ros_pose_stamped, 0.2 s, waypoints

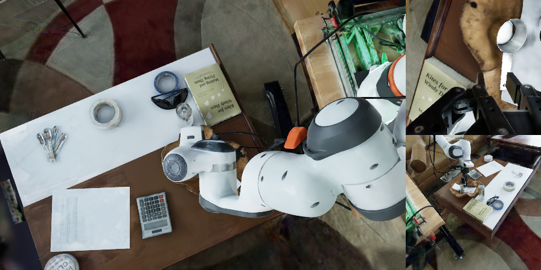R 480 6 119, -34 -22 -91, 73 54 -41, 33. Camera 548 186 1271, -4 -20 -98, -98 21 0
pose: {position: {x: 0.4803, y: 0.0062, z: 0.1190}, orientation: {x: -0.441, y: -0.873, z: 0.181, w: 0.104}}
gripper: {position: 0.0329}

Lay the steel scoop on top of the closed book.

pose: {position: {x: 0.5048, y: 0.0226, z: 0.0963}, orientation: {x: -0.429, y: -0.860, z: 0.249, w: 0.121}}
gripper: {position: 0.0330}
